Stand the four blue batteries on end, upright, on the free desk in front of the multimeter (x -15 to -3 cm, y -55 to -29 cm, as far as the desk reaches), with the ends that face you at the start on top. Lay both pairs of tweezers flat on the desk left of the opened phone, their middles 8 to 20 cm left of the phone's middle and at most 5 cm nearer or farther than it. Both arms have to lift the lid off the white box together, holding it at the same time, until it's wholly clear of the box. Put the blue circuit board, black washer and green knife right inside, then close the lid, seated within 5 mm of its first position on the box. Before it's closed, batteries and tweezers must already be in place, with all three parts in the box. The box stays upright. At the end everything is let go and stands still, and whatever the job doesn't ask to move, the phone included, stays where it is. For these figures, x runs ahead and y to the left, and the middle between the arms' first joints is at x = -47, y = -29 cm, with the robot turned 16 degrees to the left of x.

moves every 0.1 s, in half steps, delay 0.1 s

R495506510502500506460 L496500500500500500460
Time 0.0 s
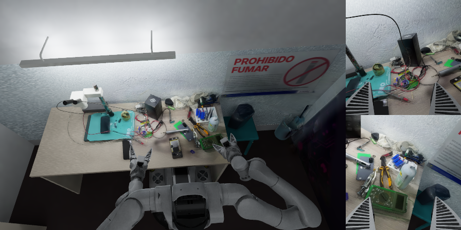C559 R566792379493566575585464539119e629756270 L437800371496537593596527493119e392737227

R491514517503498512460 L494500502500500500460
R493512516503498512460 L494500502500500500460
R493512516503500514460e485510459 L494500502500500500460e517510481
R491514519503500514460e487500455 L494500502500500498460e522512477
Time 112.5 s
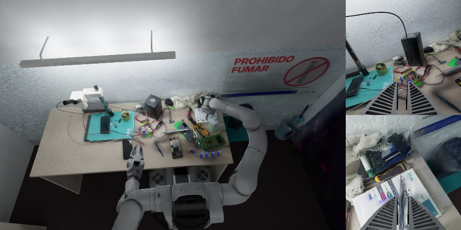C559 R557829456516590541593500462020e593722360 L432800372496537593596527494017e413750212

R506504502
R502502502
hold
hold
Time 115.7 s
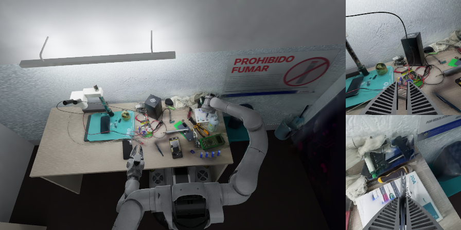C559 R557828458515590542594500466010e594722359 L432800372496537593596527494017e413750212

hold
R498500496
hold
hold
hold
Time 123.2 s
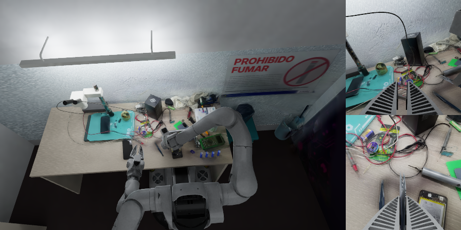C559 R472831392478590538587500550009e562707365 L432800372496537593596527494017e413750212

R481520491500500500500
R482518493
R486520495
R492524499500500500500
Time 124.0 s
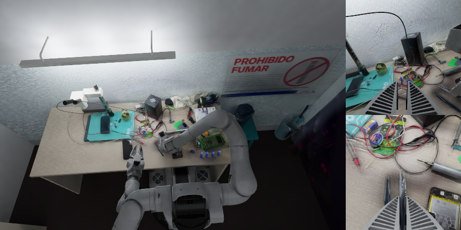C559 R468839389478590538586500550009e557713366 L432800372496537593596527494017e413750212

R498514504
R500510506
R500508504500500500513
R500504504500500500513
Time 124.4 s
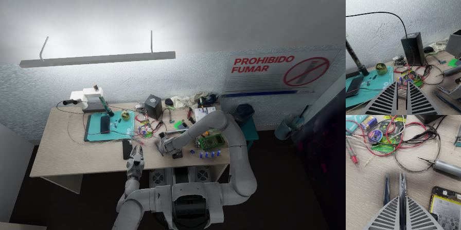C559 R468841389478590538586500551012e556714366 L432800372496537593596527494017e413750212

R500502502500500500509
hold
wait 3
R502470502
R502440502
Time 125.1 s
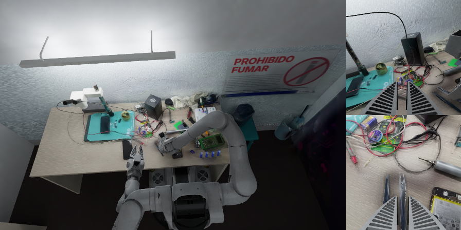C559 R468841389478590537586500551020e556712366 L432800372496537593596527494017e413750212

R498450504
R502480504
R502496498
R502496498
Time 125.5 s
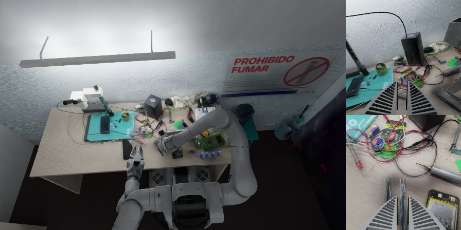C559 R468835390478590538586500551020e557709365 L432800372496537593596527494017e413750212

R500496500
R500496500
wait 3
R507492509500502502500 L503500508498504502500
R513486515500504504500 L507502517496508502500
R517482519500504504500 L509500521494508502500
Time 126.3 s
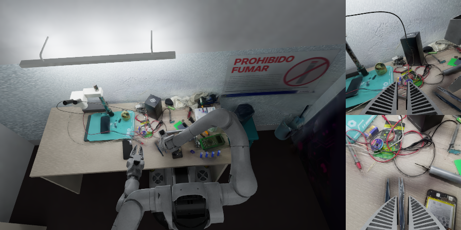C559 R469833391478590538587501550020e559708365 L433800373498539592596528491017e412751213

R511488513 L507498515496506502500
R513490513500504502500 L507496515498506502500
R517490513500504502500 L509500517496506502500
R519486517500504504500 L511500521494508502500
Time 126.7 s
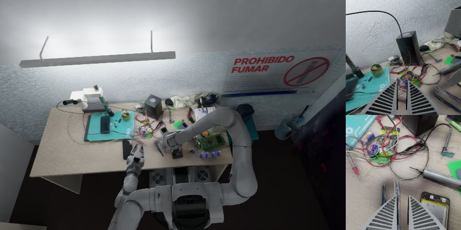C559 R471830393477589538588502548020e562706365 L434800376501541591595528487017e409754217

R519484519500504504500 L510498523494508502500
R519482521500504504500 L508498523496508502500e467516540
R519484519500504504500 L508496523496508502500e465510540
R515490513e524502498 L505500516496506502500
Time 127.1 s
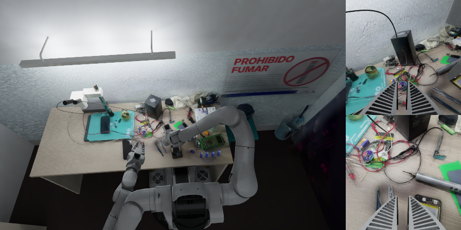C559 R475827397476589539589505545020e567704365 L436800380505545589594528480017e405759223

R515490513500502502500e524504498 L505500516496506502500
R515486515500504502500 L507502519494508502500
R517484515500504502500 L506500522494508504500
R517482517500504504500 L506498522494508504500
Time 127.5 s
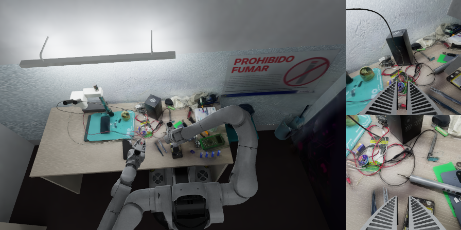C559 R478824400476589539590506542020e572703364 L438801383509548587593528475017e400761230

R517482517 L506498522494508502500e469504548
R519484517500504504500 L506498522496508502500e469498548
R515490513e524504496 L503498518498506504500
R515490513498504502500e524506496 L507498519496506502500
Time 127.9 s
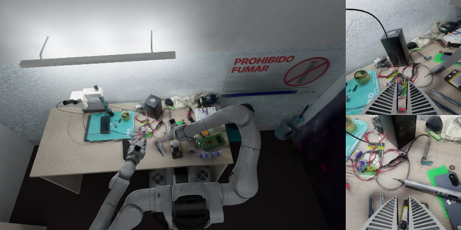C559 R481821403475588540591508540020e577701363 L439800387513551585591528469017e395763239

R515488515498504502500 L513498521492506499500
R519486519500504504500 L512496525492506499500
R519482521500504504500 L512494527494506502500e466486564
R519484519500504502500 L512494527494506502500e462470562
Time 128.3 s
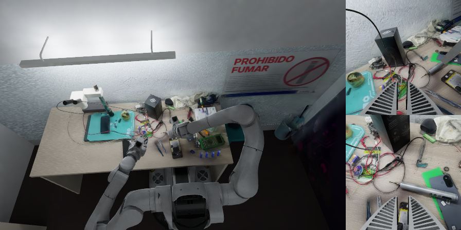C559 R484818406474588540592510537020e581701362 L442801390518556581590525463017e392766249

R519484519500504502500 L508494529494506502500
R515490515e522506494 L504494522
R515488515500504504500e524508494 L509492521496502500500e479478545
R517486517 L517496519494502498500e476474555
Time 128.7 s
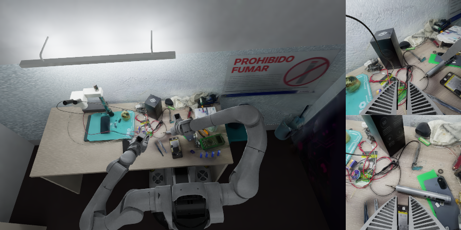C559 R487814409474588541593512535020e585701360 L445800394521559578588523459018e387763260

R519486517500504504500 L514490525494500500500
R519484519 L518488525494500498500
R519484519500504502500 L512482529496500498500e478460557
R519484521500504504500 L514484527496500498500e471434548
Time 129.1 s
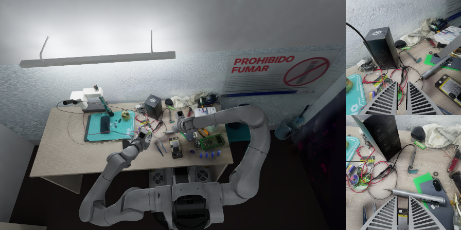C559 R490811412473587541593514533020e589701359 L450800398523563574589518457018e384760272

R515490517e521510493 L508490523
R517490517500504502500e521512493 L511488521498498498500
R517488517500506502500 L519488517496496496500e485440539
R519486519 L519482521496494496500e483432543
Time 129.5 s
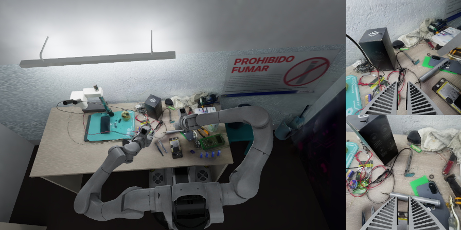C559 R493808415472587542594516530020e593701357 L453799401524565572589515457018e381751280

R519482519500504504500 L514482523496494496500
R519480521500504504500 L516478525496494496500
R519482519500506504500 L518478525498494494500
R515490515e514510495 L510474525502494496500
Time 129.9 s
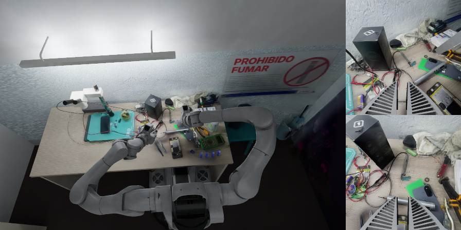C559 R496805418471586542594518527020e596701355 L458799403524568569591509460018e379742288

R515490515500504502500e516514495 L515482517498494496500
R517488517498504502500 L521484517496494494500
R521486519500504504500 L520474525498494494500
R519484519 L522476524498494494500
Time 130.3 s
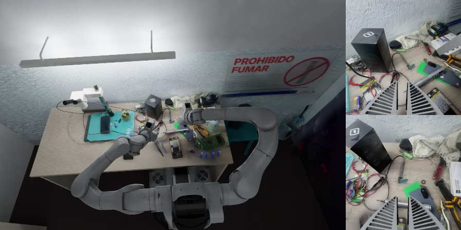C559 R500802422471586543595520524020e599702354 L462797406523570568593505463018e380741296

R517482521500504504500 L524476524498494494500
R519484521 L527478522497494492500e503478538
R515488515500504502500 L519480519498496494500e500464526
R515490515500504504500e514514495 L510474523500494496500
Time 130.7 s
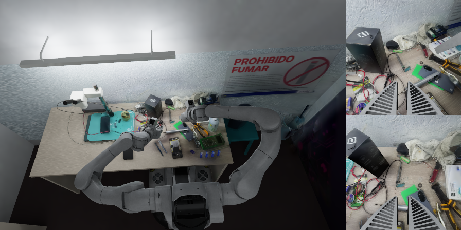C559 R502799425470585543595522522020e602702352 L467796408524571566594500466018e381740304

R519490517500504504500e517516493 L519482517496494494500
R525492520500506502500 L527482520497494492500e506472534
R525490520500506502500 L525480522497494492500
R523486522 L518472525498492494500
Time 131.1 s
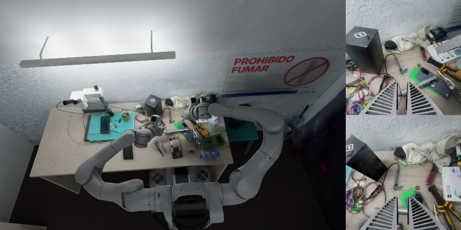C559 R506796428470585544595524519020e604703351 L472794411525573564595494470018e382735310

R521484521500504504500 L520476523498492494500e506448532
R513488515e512512495 L512466527502494494500
R517496513500504504500e515518493 L514472525500496494500
R527508512 L521490517496496494500
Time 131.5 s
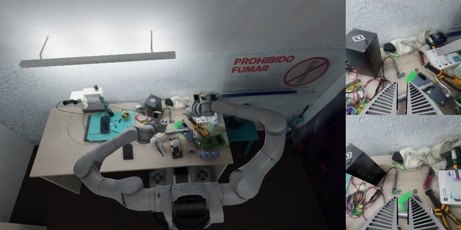C559 R509793431469584545595526517020e606704349 L475792413525573564596491473018e383728315

R531510514500504504500 L527488520496494494500e512462533
R529508516 L527482522496492494500e514458533
R531510514500504504500 L524468530501492492500
R531508514 L526474528501494492500
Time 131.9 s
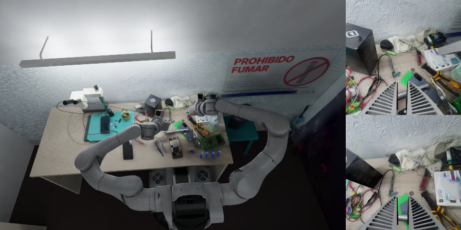C559 R515793434468583546595529515020e610706347 L480791417525574562596485478018e386723322

R523508510500504502500 L519490513496496494500
R523512510e513522493 L519494515496496496500
R525518510500502502500e515526489 L521498517498496494500e514480523
R532524506500504504500 L527494522498496494500
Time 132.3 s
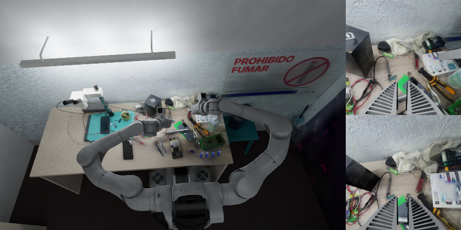C559 R519794436467582546594530513020e613709345 L484792419527576560596481481018e388721326

R530520508 L524492524498494494500
R528520508500502504500 L527500518496494494500
R528520508 L527504516496496494500e518482523
R524520506500502502500 L521504511496496494500e515472517
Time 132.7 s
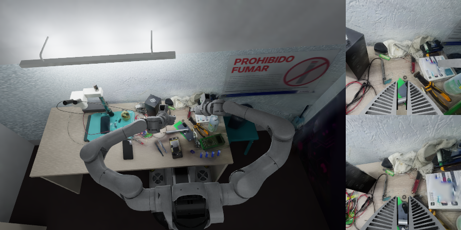C559 R523796438466581547594533512020e615712343 L488792422527576559596478484018e391719330

R524518506 L519490521500496494500
R526520508500504502500 L521498521500496494500
R530522508 L523508518498496494500
R530522508500504504500 L523512518496496494500e519484519
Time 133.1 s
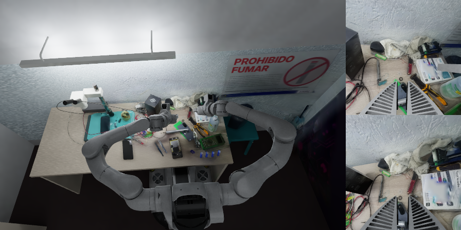C559 R528799439466581548594534510020e617714341 L493792426529575559595473487018e394716334

R532520508 L523514518496498494500e521480521
R532522508500502502500 L522496526500496494500
R524518506e509520491 L517500517
R524520504500502502500e509522489 L517510511500498496500
